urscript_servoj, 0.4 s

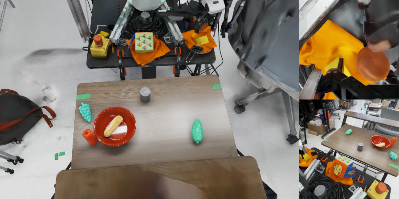R joints 29 7 28 -170 13 174 -18, 154 256 61, -10 2 -100, -88 47 10, 85. Camera 949 9 862, -45 0 -89, 1 100 0
servoj([0.5043, 0.1178, 0.4946, -2.9738, 0.2317, 3.0404, -0.3185])
rq_move(10)

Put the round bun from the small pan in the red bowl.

servoj([0.5703, 0.2021, 0.4305, -2.9355, 0.2016, 3.0758, -0.2912])
rq_move(30)
